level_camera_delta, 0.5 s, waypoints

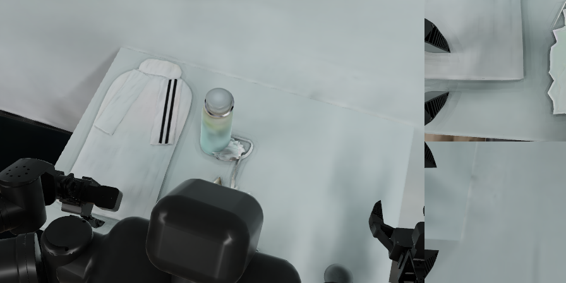R 411 1053 487, 7 25 96, 100 -2 -7, 94. L -276 1227 539, 25 96 15, -24 21 -95, 51. Camera 2011, 0 86 52, 100 0 0

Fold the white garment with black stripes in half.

L500508499500500500499
